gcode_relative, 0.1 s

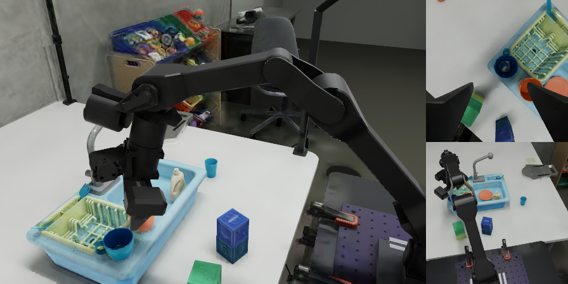R 502 125 219, 21 20 -96, 69 -72 0, 80. Camera 174 500 637, 35 -79 -50, -92 -40 0

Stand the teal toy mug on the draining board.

M2
